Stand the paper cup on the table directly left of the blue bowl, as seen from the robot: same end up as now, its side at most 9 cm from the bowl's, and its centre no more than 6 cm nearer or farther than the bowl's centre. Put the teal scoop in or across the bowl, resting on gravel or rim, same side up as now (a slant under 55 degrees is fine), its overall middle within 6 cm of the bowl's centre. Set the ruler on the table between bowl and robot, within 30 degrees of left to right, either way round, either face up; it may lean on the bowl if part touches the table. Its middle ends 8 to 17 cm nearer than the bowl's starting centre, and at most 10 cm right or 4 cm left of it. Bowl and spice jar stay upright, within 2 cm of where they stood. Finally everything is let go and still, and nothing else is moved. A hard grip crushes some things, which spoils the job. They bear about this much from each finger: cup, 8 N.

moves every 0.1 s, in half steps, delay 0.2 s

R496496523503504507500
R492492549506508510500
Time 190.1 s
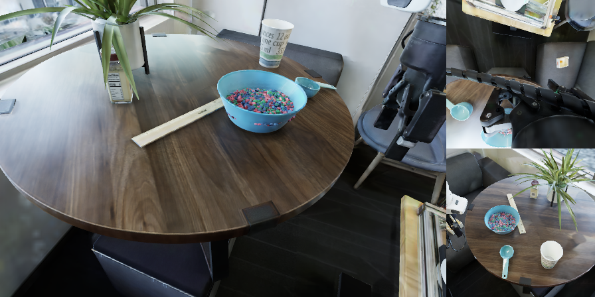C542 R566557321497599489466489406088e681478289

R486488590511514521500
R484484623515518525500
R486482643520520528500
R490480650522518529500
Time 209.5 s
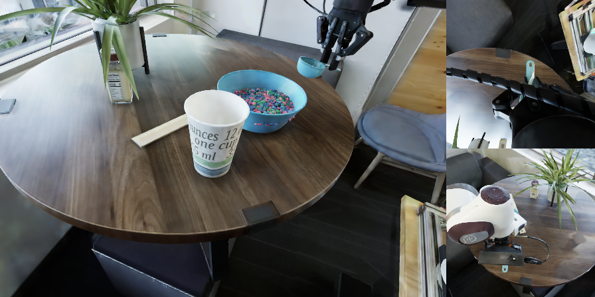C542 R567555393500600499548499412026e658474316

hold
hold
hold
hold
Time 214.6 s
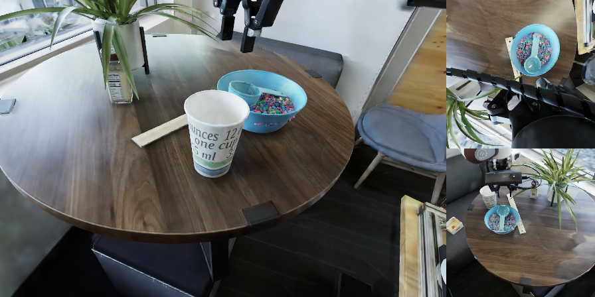C542 R503535352496600499560502420052e616483307

R430618500501480491500
R434614500500482496500
R443594501501486498500
R451580501500488500500
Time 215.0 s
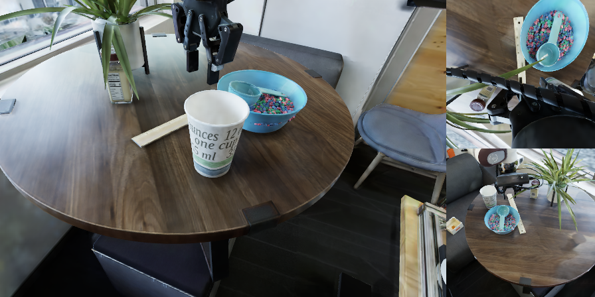C542 R492553351501600500569500428052e603492307

R464546502499492502500
R477520503
R487502506
R491494504
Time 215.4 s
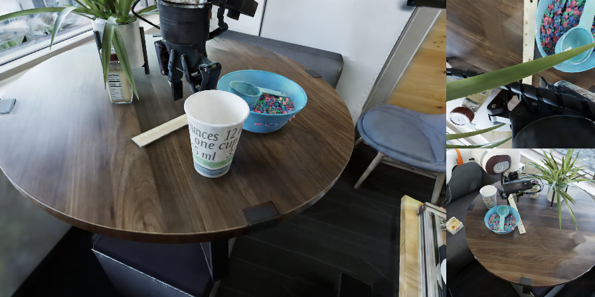C542 R487564350501600501573500431052e598496307

R493494503
R493496503
R495498501
hold
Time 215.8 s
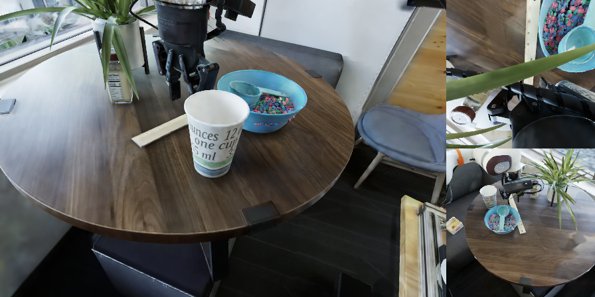C542 R486563351500600500573500432052e598496307

hold
hold
R503504499
R503502499
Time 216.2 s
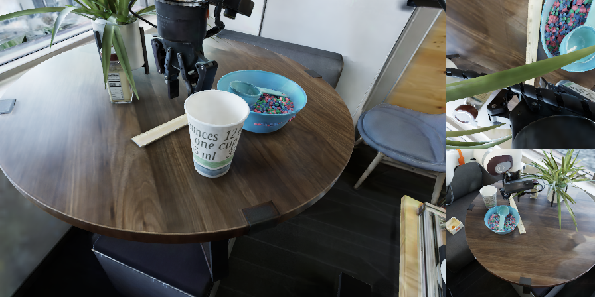C542 R485563351499600500573500432052e598497308

R504500500
R504498500
R505498499
R504498500
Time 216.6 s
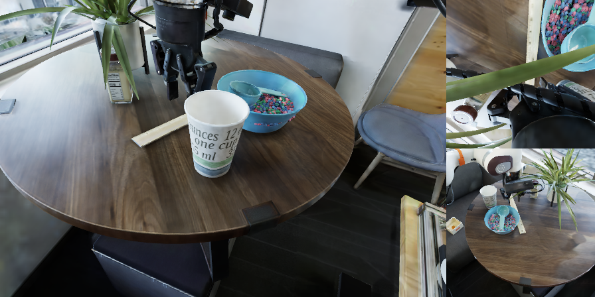C542 R485563351500600500573500432052e597497308

hold
hold
hold
hold
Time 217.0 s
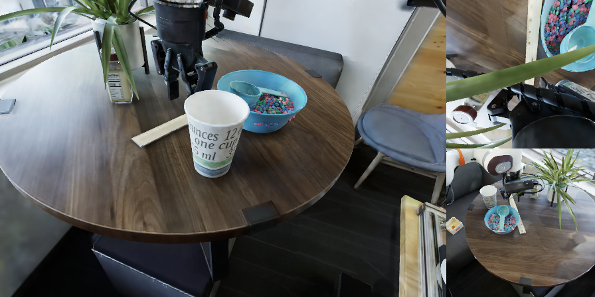C542 R485563351500600500573500432052e597497308

R502522497
R501546494
R501556494
R496558495
R493548496
R493536496
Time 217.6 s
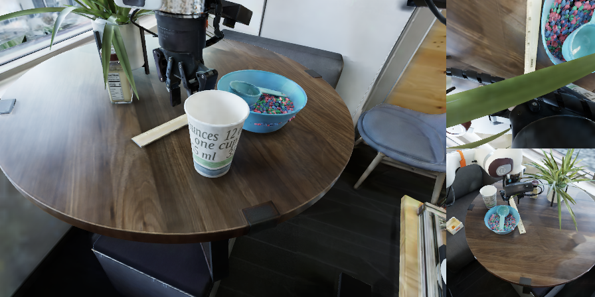C542 R486569351502600499573498432052e597498308

R494522494
R496512495
R496508495501498505460
R496508495501498505460
